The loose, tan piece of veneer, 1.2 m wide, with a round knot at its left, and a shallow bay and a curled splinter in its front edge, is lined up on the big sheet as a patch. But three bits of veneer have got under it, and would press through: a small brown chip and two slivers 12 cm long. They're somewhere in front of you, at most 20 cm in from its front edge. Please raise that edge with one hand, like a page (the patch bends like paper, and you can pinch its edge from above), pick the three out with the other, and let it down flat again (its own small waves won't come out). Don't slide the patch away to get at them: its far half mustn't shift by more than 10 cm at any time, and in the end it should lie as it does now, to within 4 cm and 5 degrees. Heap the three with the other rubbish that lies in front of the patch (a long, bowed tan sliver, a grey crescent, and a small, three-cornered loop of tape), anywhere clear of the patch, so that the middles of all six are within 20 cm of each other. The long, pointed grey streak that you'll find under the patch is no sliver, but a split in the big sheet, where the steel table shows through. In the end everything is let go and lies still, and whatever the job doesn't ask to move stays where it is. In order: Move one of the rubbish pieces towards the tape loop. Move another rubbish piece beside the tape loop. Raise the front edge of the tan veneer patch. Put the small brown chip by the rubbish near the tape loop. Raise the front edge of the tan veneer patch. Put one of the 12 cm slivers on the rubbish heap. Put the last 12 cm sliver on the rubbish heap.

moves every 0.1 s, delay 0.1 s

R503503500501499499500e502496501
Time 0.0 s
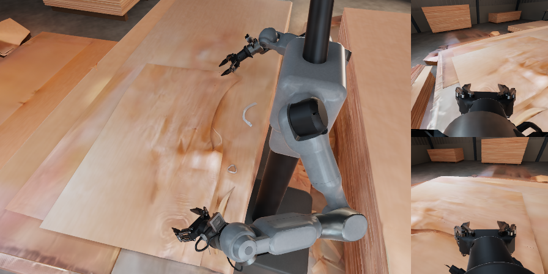C548 R515730583422562494491499600090e656684541 L477725361438558553567503574090e603702348

R513510500504497496500e508486504
R527520500507494491500e515472508
R539529498509490487500e519459512
R546534494510486485500e518449517
R553538489510483483500e514441520
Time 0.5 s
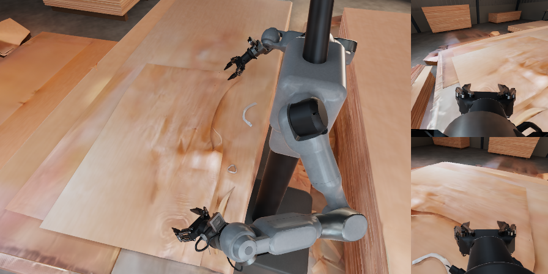C548 R529740582433573492477489597090e661671545 L477725361438558553567503574090e603702348

R557539484509480481500e507438522
R557538477507478481500e499440524
R555535472504477483500e492445524
R552532470501478484500e487453523
R547527472499481486500e485463520
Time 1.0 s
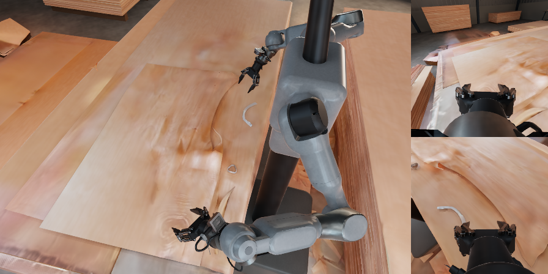C548 R555758570461590481440491579090e662646555 L477725361438558553567503574090e603702348

R536520477499486490500e486474515
R524512486499492493500e491484509
R510505493499496497500e495494504
R501501498
hold
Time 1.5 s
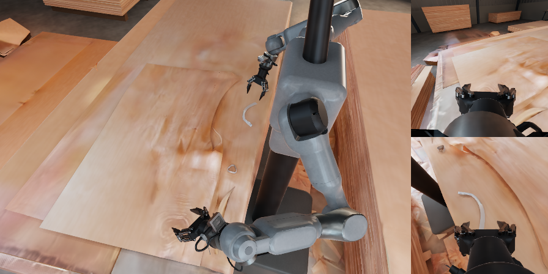C548 R565763564473593475429498570090e658637560 L477725361438558553567503574090e603701346

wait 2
L500502499498501500500e500496495
L502506498492506499500e501485480
L505513498485512497500e499469462
L508520499481518496500e495453449
L513528505479524495500e487440442
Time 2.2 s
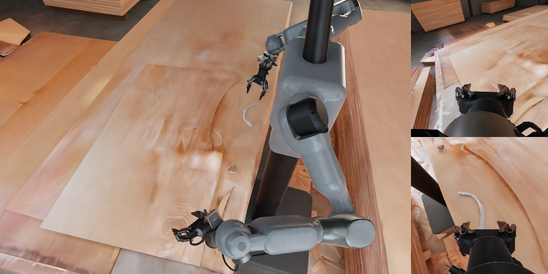C548 R565763564473593475429498570090e658637560 L478730359448569550578515561090e600689334

L520536511478528493500e476431442
L530543519480532491500e463428448
L540546525485534490500e452430457
L550547527489533488500e445437468
L556545526492530487500e442449480
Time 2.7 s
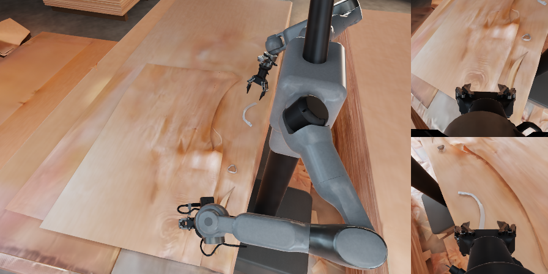C548 R565763564473593475429498570090e658637560 L492750369486589544599514504090e583658311

L556538523496525488500e447463489
L549529517498519490500e458475495
L533517509499511493500e474486499
L513507503500504497500e490495500
L503502501
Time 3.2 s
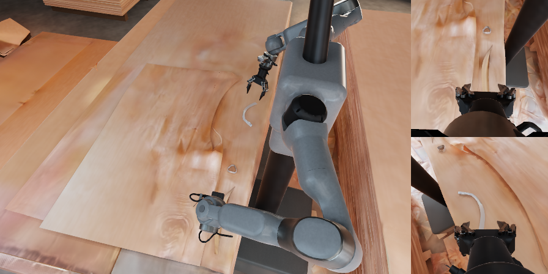C548 R565763564473593475429498570090e658637560 L511762376510591541597500476090e564644307

hold
hold
hold
R498508497500501500483 L500508504500500500484
R496516494500501500483 L502516507500499500484
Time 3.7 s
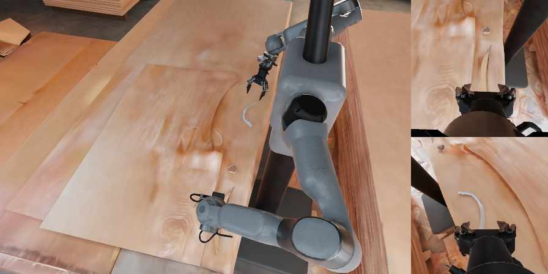C548 R565765564473593475429498571086e657637561 L511763377510590541597500476085e562643307

R495519491500501500472 L504519507500498500473
R495517492500501500481 L504517505500499500481
R496512494500500500489 L503512503499500499488
R496510496500500500481 L502510502499499499481
R496509496500501500483 L501510503500499500483
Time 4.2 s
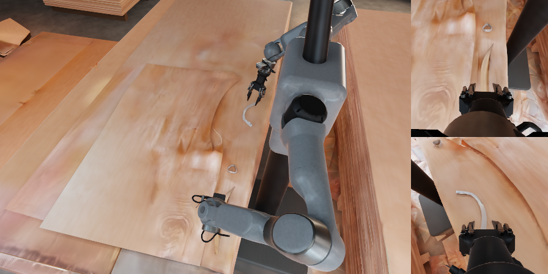C548 R563772560473593476430498571054e653638564 L512770381509590542597500478052e553642307

R497508497500501500488 L502509502500499500489
R497506497 L502507501
R497505498 L502505501
R498504498 L502505501
R498502499 L502503500
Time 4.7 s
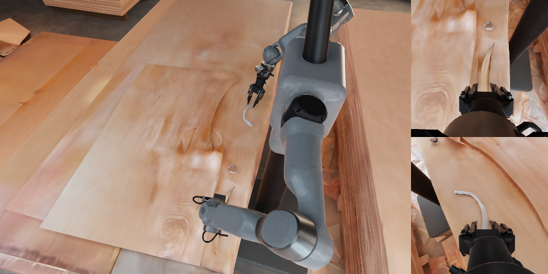C548 R563776559473593476430498572042e650639566 L512774382508590542598501479041e547641308

R498502500 L502504499
R498504501 L501505499
R499503500 L501504499
R499501500500500500492 L501502499499500499494
R498501500500500500492 L502502500500500500494
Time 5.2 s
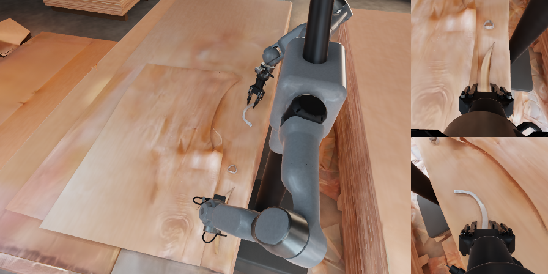C548 R563777559473593476430498572040e649639567 L512775382509590542598500479039e544640309

R499501500500500500460 L501502499500500500462
R500501499499500500464 L502501499500500499465
R501501499499500500472 L501501499500500500472
R501501499500500500472 L501501499499500500472
R501501499500500500472 L501500499500500500472
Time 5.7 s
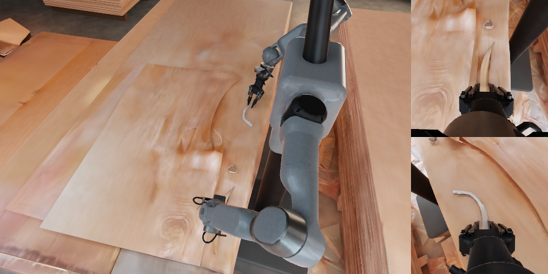C548 R562777559472593476430498572029e648639567 L512775382509590542598501479029e544640309

hold
hold
hold
hold
R500493498 L500494500
R500485496 L501487501
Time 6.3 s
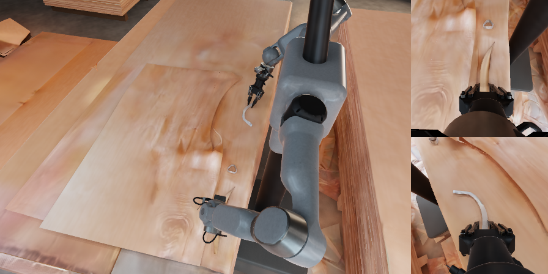C548 R563777559473593476430499572029e649639566 L513775381509591541598500478029e546640309

R492473482 L505477516
R486466468 L509470528
R484476461 L513477534
R485490463 L513487533
R487496463 L515492530
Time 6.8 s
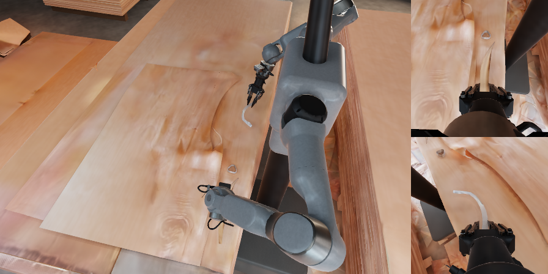C548 R559767545473593477431498572029e653639563 L518766391508591541598500480029e552642308

R490497475 L510494520
R490497476 L510497520
R488499471 L512498525
R486498461 L518497531
R490498475 L513498520
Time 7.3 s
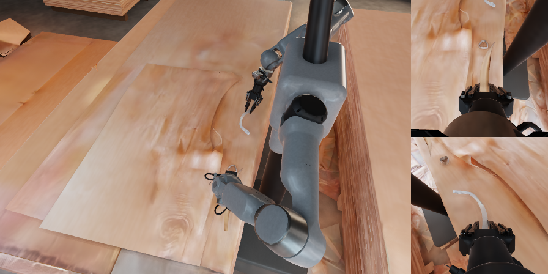C548 R554767531473593477431498573029e648639567 L524764403508591542598501480029e540639311

R490497475 L514499518500502499490
R488498471 L514500524
R486497461e460498522 L518498530
R490498475e469497516 L513498519
R494500474 L512498519
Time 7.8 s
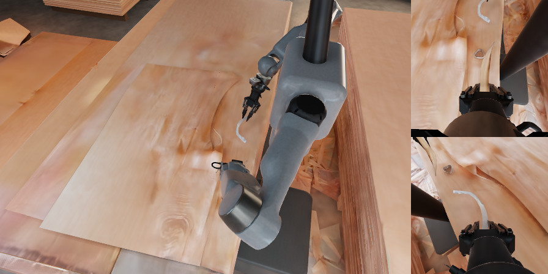C548 R549766518472593476431498572029e635640574 L530764413509591541598500478029e520638320

R491500469 L513500525
R488498461 L518498531501502500490
R492498474 L513498519e472503524
R493499474 L511501518e470504528
R490501469 L512506522
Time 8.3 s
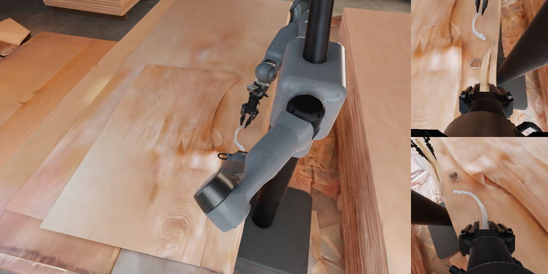C548 R545766504472593477432497573029e610639581 L537765425509591541598500478029e504642333

R490500460 L516507526
R494499472 L510504516e477507529
R495509475e447507496 L506508513e477504531
R492517478e441513493 L504513512
R495520478 L506513511
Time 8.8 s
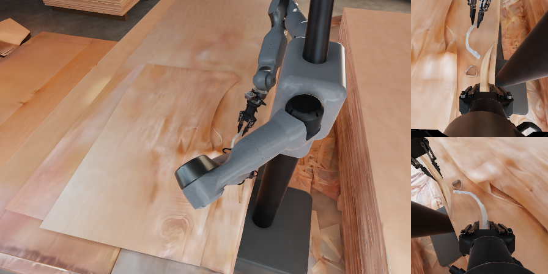C548 R541770493472593477431498573029e588642581 L541770432509591541597500478029e494646346

R495516481 L505510510e484506529
R496508488 L502506507e483497529
R498507495 L500505502
R497508499 L498507500
R497507500 L499505501e491496519
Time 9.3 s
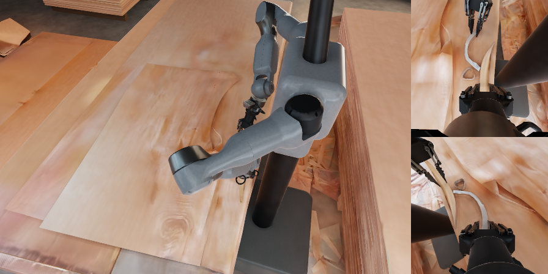C548 R541776488473593476430498572029e575647579 L542774435509591541597500478029e488648357

R496503499e491500497 L500503501e489493522
R496500499500501500514e493498498 L498500501500501501514
R497499500500501500511 L499499500500501500512
R496497500500501501509 L499497501500500500510
R495496500 L499497501e495492511
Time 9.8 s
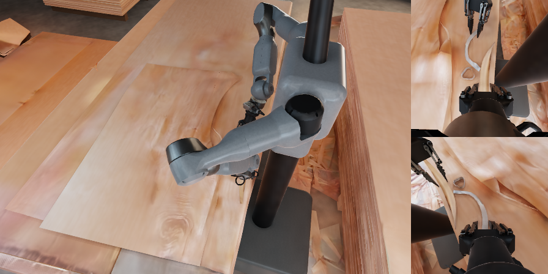C548 R541776488473593476431498572038e573647578 L542774435510591541597500477040e486646362

R496488499 L500489501e495486510
R496481500 L500482501
R495486499 L501487501
R496495500 L500495500
R497499500
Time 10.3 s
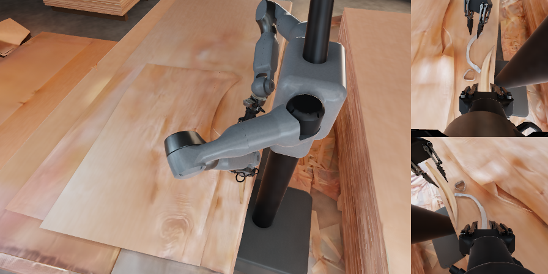C548 R541772488473593476431498572038e575645579 L542770435509591541597500477040e485643363

R497499500
R497499500
R497499500
R497499500
R498499500
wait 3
R493491490500498500500 L496494493
R486482480500496500500 L492487487
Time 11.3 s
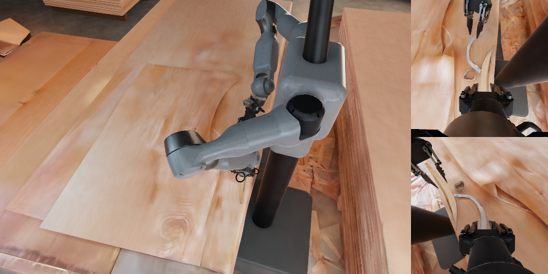C548 R540771487474594477431498572038e573644578 L542769434510591541597500477040e486640361

R482477473499495501500 L490485485
R481486471498490502500 L490486483501498500496
R480494468498484502500e453488481 L488487480501497500500
R483498477500487501500e455485480 L490490483
R482499477501487501500 L489492483500497501500
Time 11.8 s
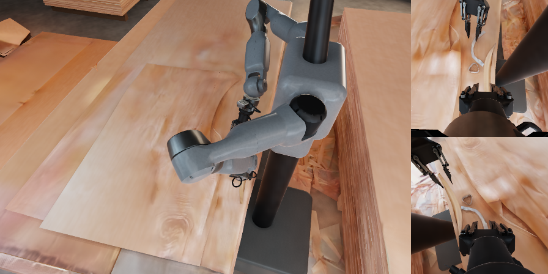C548 R531765473476592470420499560038e559641572 L537762425509590542598500480037e491628350

R482501472500484501500 L487493479500495500500
R482500475499486501500 L488494481500495500500
R482500476499487501500e464485473 L486495481500496501500e519485477
R480500473499485501500e460483467 L486496478500496500500e522484476
R482501477501486502500 L487497480500495500500
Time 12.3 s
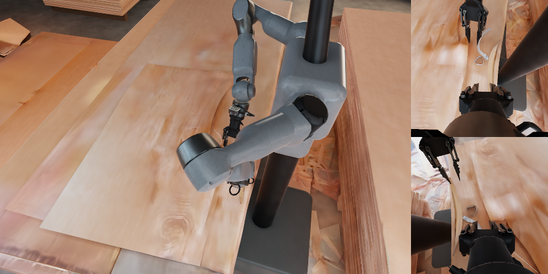C548 R522764459485592463407500536038e541636560 L531759414506590543599499488037e500619340

R482503477501488502500 L485497480500495501492
R483505472499487501500 L486496478500496501492
R482505475499488501500e474493470 L486498479500496501495
R486508481500494501500e479498473 L489498483500497501500
R489511486 L491499487500498500500
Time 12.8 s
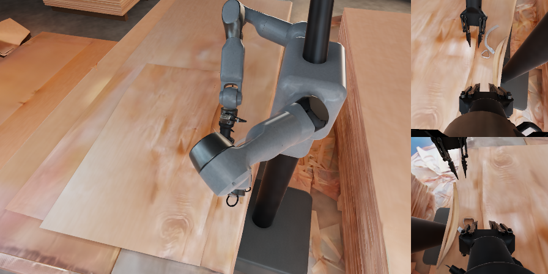C548 R514766448489591460402498521038e530634548 L526757406502590544600500495029e507612335

R494512487 L493499489500498500500
R496509488 L493499490
R497507491 L495499493
R497506493 L495500494499499501500
R498505494 L496500495
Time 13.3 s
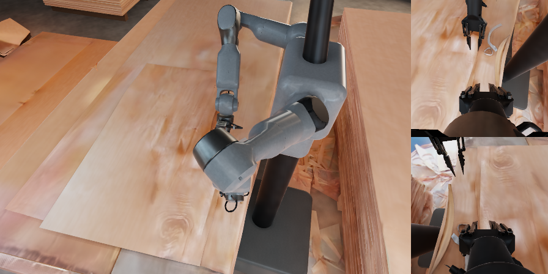C548 R511770443489591460402498521038e525637542 L523756402501590544600500497029e508609334

R499505495 L496500496
R499504495 L496500497
R499504495 L497500496500499500500
R500504495 L497500496
R500504496 L497500496
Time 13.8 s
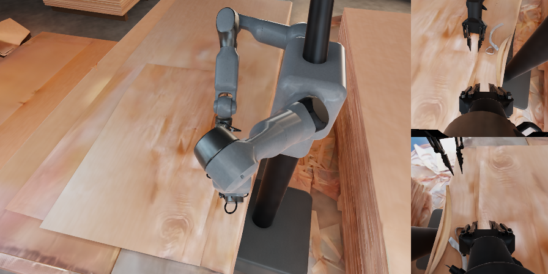C548 R509771441489591460402498521038e524638540 L522756401501590544600500499029e509608335

R501503498 L497500497
R501502499 L498500498
R502501499
R502501500
R502501500
R502501500
R502501500
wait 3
R501504501
R502508501
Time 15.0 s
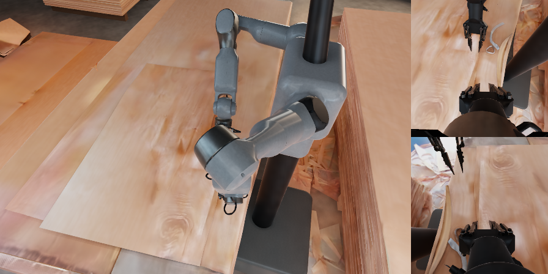C548 R510772440489591460402498521038e524639540 L522756400500590544600500499029e509607335

R502509502
R501507502
R500506502
R499506501
R499505501500500500483
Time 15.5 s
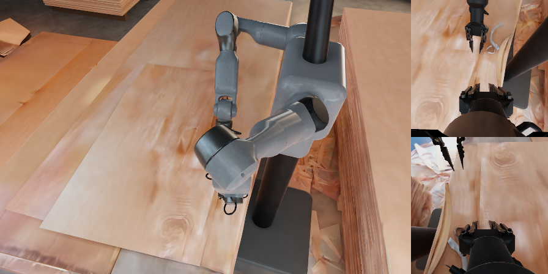C548 R510776441490591460402498521038e524642539 L522756400500590544600500499029e509607335

R499504500500500500483e503508503
R500504500500500500477e503508504
R501503499500500499485
R502503500500500499480
R501502501500500500486
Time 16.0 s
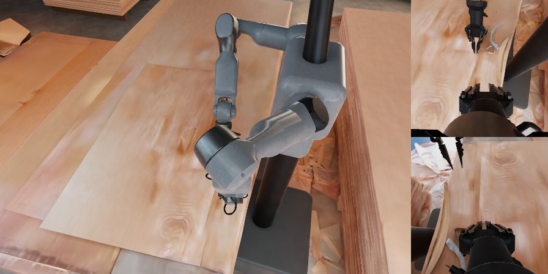C548 R510777440490591460402498520009e524644540 L522756400500590544600500499029e509607335

R500501502500501500491
R500501502500501500491
R500501502501500500491
hold
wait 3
R499495501
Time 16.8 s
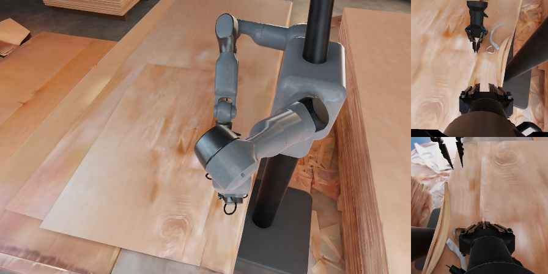C548 R510777440490591460402498520009e524643540 L522756400500590544600500499029e509607335

R499489501
R496475500
R492463498
R485457498
R481457499498501501491
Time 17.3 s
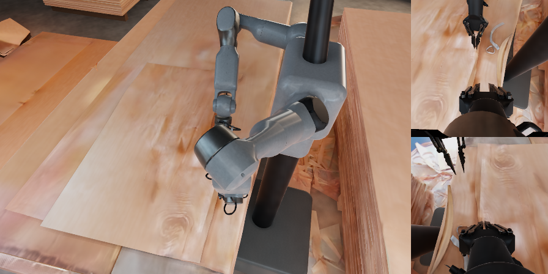C548 R509766442492592462402499520009e525635542 L522756400500590544600500499029e509607335

R475459501
R471460503e505463500
R467464504e504463496
R463467506500501503491
R463472507500501503491
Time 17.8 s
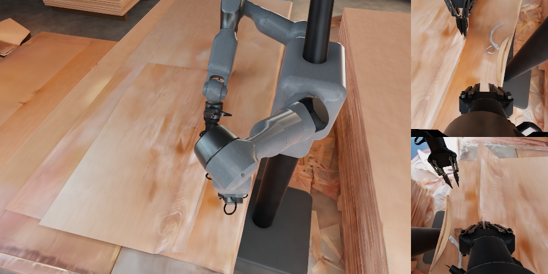C548 R497749445491592461402500522009e528620543 L522756400500590544600500499029e509607335

R461472506500501503491
R459470506500501505491e504474494
R459466506500501507491e505472493
R465463506502500508491
R469461505502500509491
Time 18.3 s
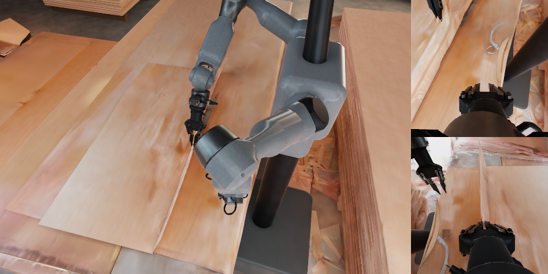C548 R480735449484591463403492524009e531608542 L522756400500590544600500499029e509607335

R470457502501500511491
R470455502501499512491
R469457503502499512491e513470494
R468459503502499512491e511471491
R465464505502499512491
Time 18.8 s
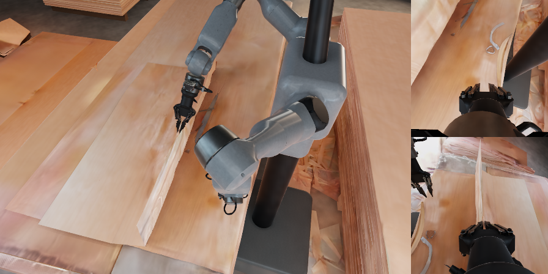C548 R463714453465588467407472523009e536597540 L522756400500590544600500499029e509607335

R460467506502500511491
R462473506502500510491
R464477505502499509491
R473484502501499507491
R472487503501500507491
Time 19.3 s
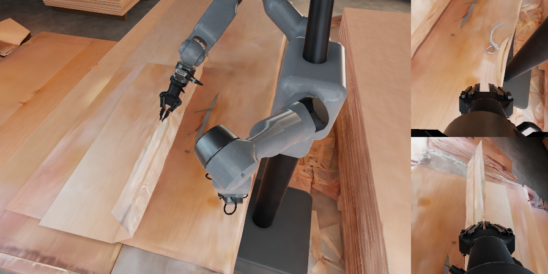C548 R447704457454583470412459522009e537592538 L522756400500590544600500499029e509607335

R468489504501499507491
R470491503501499506491
R474495503501500504491
R476497502500499503491
R478498502500499503491
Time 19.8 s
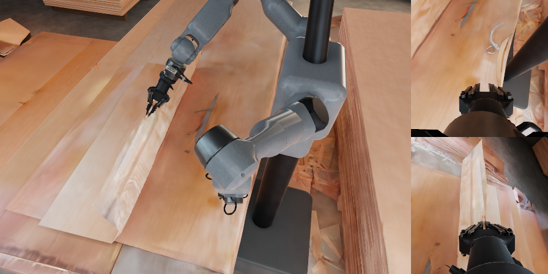C548 R433700460447580472416451521009e535593536 L522756400500590544600500499029e509607335

R482498502
R488499499500499502491
R489499499e496510503
R491500498e496511504
R492498498
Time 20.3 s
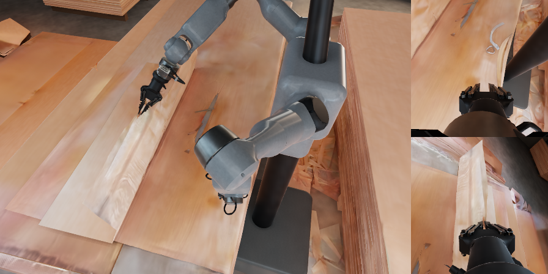C548 R426700462445579472417449521009e533596535 L522756400500590544600500499029e509607335

R492497498
R492497498
R492498497
R494499496
R497499496e498506502
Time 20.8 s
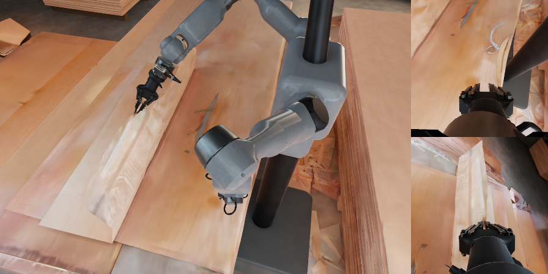C548 R422700463444578472417449522009e532598535 L522756400500590544600500499029e509607335

R500499496e499505503
R500498496
R500498496
R500498496
R500498496
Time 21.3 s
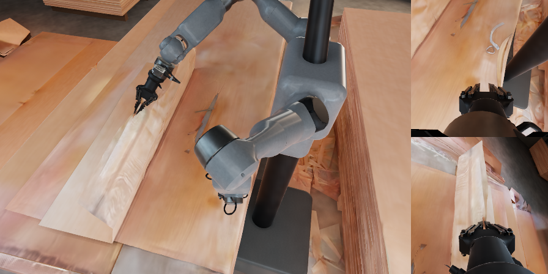C548 R422700462445578472417449521009e531599535 L522756400500590544600500499029e509607335

R500498497
hold
hold
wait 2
L493502513499494499500
L485504526497488498500
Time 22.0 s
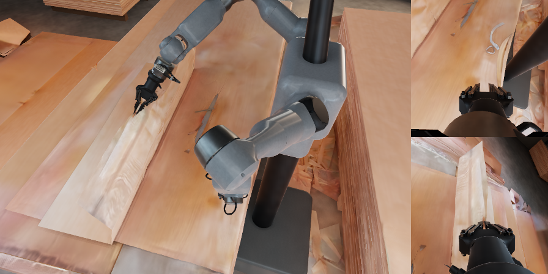C548 R422700462444578472417449521009e531599535 L521757401500591542600499502029e508609334

L485502530498489499500
L486501531499489499500
L485503532498487498500
L487503529499489499500
L486503528499490499500
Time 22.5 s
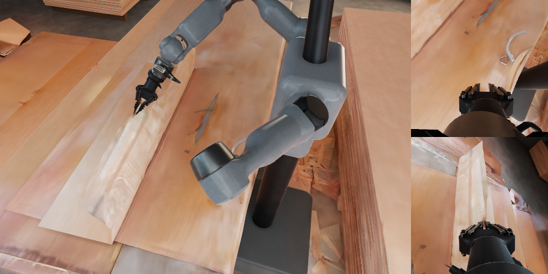C548 R422700462445578471417449521009e531599535 L512759417492593537596497528029e503621336

L484504529497488498500
L484503528498490499500
L485503528498490499500e481516523
L483505529497487499500
L484503528498489499500
